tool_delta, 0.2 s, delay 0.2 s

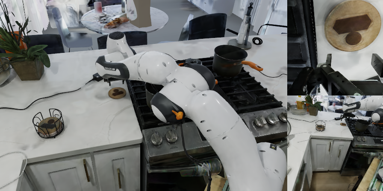R -150 716 1029, -9 95 30, -96 -1 -27, 66. Camera 767, 0 62 79, 100 -1 0

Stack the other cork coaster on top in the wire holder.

R495505545500501497499
